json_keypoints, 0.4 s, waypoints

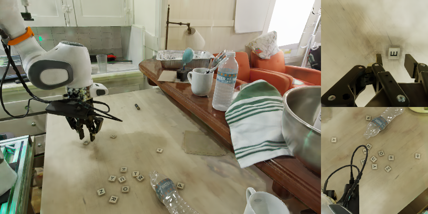R 299 66 26, -1 0 -100, -79 61 1, 41. Camera 280 -588 474, 40 79 -46, 90 -43 3
{"arm": {"points": [300.9, 65.8, 146.1, 323.4, 47.4, 25.7, 275.1, 84.8, 26.5]}}

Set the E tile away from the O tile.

{"arm": {"points": [304.1, 66.6, 148.5, 328.8, 48.5, 28.6, 279.6, 84.6, 28.5]}}
